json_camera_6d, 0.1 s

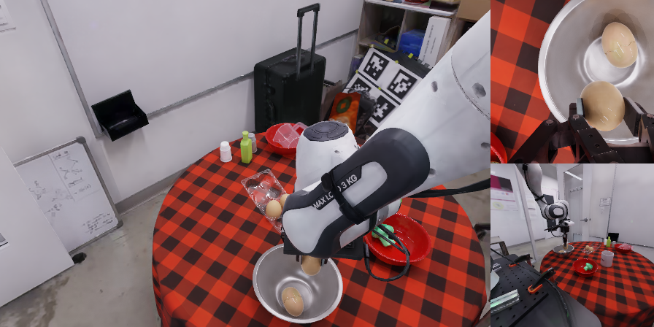R 147 211 733, 6 77 63, -99 -5 16, 44. Camera 750, -4 -77 -63
{"arm": {"position": [0.147, 0.211, 0.733], "rotation": [-0.155, 0.634, -0.757, -0.986, -0.049, 0.161], "gripper": 0.044}}

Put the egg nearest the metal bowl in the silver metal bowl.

{"arm": {"position": [0.155, 0.238, 0.746], "rotation": [-0.189, 0.631, -0.753, -0.981, -0.085, 0.175], "gripper": 0.004}}
